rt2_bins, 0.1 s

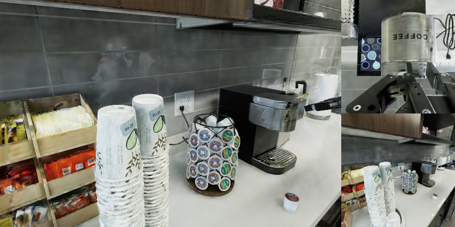R 488 -284 313, 90 2 -44, -2 100 1, 26. Camera 179 529 528, 80 -52 -31, -55 -84 -1

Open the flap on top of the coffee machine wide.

0 134 127 127 128 128 129 198
